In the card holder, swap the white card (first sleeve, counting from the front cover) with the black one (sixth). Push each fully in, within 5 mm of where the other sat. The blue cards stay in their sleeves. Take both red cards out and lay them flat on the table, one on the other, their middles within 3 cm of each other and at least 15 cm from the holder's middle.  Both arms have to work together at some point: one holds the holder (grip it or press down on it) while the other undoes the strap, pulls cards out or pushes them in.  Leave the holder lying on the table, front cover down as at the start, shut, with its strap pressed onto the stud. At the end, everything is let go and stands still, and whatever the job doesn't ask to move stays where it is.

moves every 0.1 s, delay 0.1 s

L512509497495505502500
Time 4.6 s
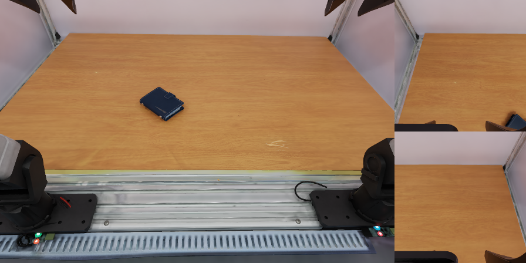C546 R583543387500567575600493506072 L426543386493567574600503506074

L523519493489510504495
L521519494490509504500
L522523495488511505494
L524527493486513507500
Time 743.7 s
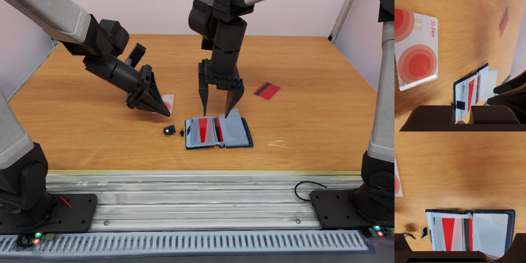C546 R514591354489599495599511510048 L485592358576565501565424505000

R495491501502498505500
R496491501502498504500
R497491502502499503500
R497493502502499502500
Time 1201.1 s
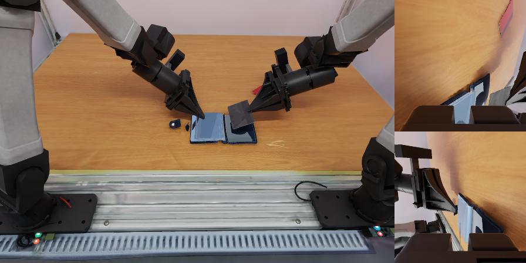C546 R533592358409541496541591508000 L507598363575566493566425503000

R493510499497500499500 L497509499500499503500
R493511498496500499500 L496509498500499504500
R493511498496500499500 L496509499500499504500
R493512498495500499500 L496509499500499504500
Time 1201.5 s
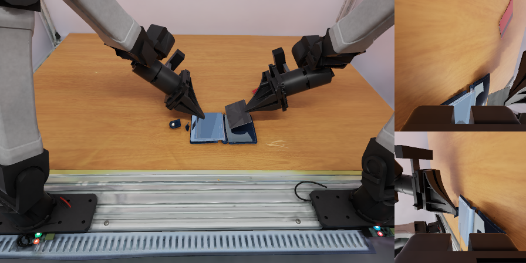C546 R532592359409541497541591509000 L507598363575566493566425503000

R495512497495500499500 L496509499500499504500
R497511497495500498500 L496509499500499503500
R498510497496500498500 L497509499500499503500
R498509498496500499500 L496509498500499504500
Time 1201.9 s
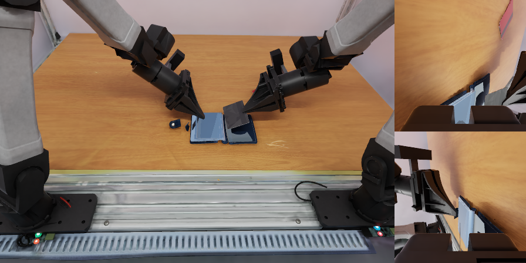C546 R531593359409541496541591508000 L507598363575566493566425503000

R498509498496500499500 L496509498500499504500
R498509497497499499500 L496509499500499504500
R498507498 L496509499500499504500
R499504499 L496509499500499504500
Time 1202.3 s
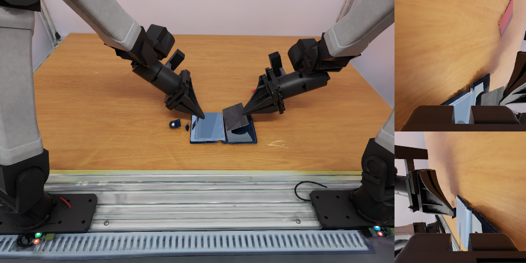C546 R530595358409542495541591506000 L507598363575566493566425503000

R500502500 L496509499500499503500
L497509499500499503500
L496509498500499504500
L496509499500499504500
L496509499500499504500
L496509499500499504500
L496509499500499503500
R500501501 L497509499500499503500
R500503501 L496509498500499504500
R500504501 L496509499500499504500
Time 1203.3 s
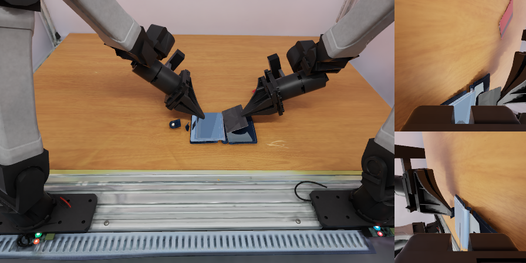C546 R530596358409542495542591505000 L507598363575566493566425503000

R500505501 L496509499500499504500
R500503500 L496509499500499504500
L497509499500499503500
L497509499500499503500
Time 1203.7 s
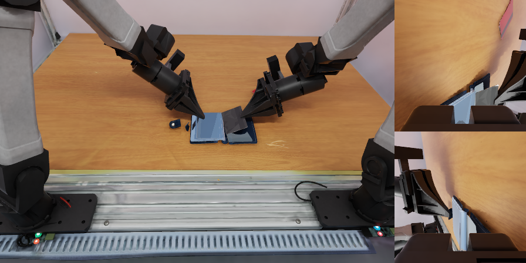C546 R530597358409542495542591505000 L507598363575566493566425503000

L496509499500499504500
L496509499500499504500
L496509499500499504500
L496509499500499504500
L497509499500499503500
L497509499500499503500
L496509499500499504500
L496509499500499504500
L496509499500499504500
L496509499500499504500
L497509499500499503500
L497509499500499503500
L496509499500499504500
R499500500 L496509499500499504500
R499501500 L496509499500499504500
R499502500 L496509499500499504500
R499502500 L496509499500499504500
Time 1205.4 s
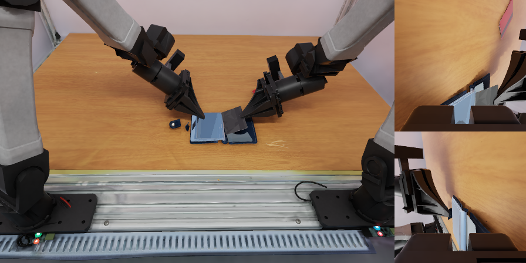C546 R530597358409542495542591506000 L507598363575566493566425503000

R498502500 L497509499500499503500
R497502499 L497508500500499503500
R495502499 L496509499500499504500
R494501500 L496509499500499504500
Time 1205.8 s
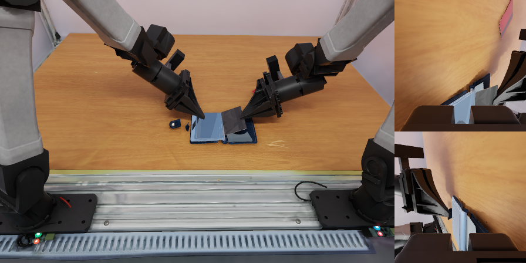C546 R530597358409542495541591508000 L507598363575566493566425503000

R494501501497501499500 L497509499500499504500
R495501502497502499500 L497509499500499504500
R495502502497502499500 L497509499500499504500
R495502502497502499500 L497509499500499504500
